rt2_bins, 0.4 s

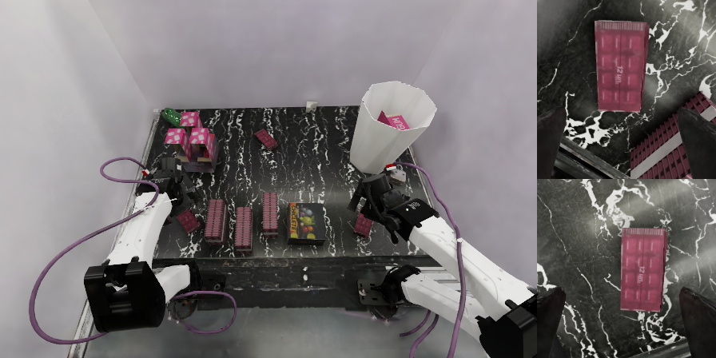R 233 -245 116, 61 -18 -77, -37 -93 -7, 91. L 220 359 100, 30 31 -90, 67 -74 -3, 92. Camera -103 45 850, 51 4 -86, 3 -100 -2

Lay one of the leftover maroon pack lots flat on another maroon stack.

0 127 128 126 128 129 127 0 127 129 126 128 128 129 1
